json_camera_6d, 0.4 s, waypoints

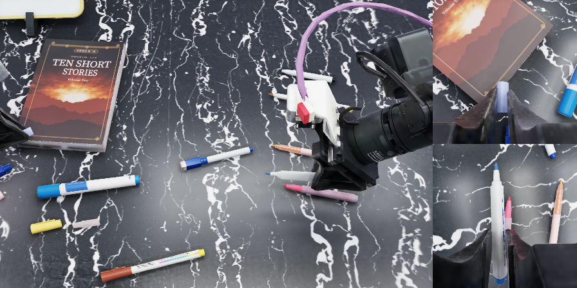R 136 43 727, -70 31 64, 11 -84 53, 12. L -285 -20 770, 71 -14 68, 57 68 -46, 10. Camera 701, 1 -54 -84
{"right": {"position": [0.136, 0.043, 0.727], "rotation": [-0.704, -0.439, -0.559, 0.105, -0.842, 0.529], "gripper": 0.012}, "left": {"position": [-0.285, -0.020, 0.770], "rotation": [0.399, -0.720, -0.568, 0.575, 0.679, -0.458], "gripper": 0.010}}

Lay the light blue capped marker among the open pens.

{"right": {"position": [0.168, 0.089, 0.717], "rotation": [-0.634, -0.533, -0.560, 0.205, -0.814, 0.543], "gripper": 0.000}, "left": {"position": [-0.343, -0.009, 0.771], "rotation": [0.343, -0.718, -0.606, 0.605, 0.662, -0.442], "gripper": 0.000}}
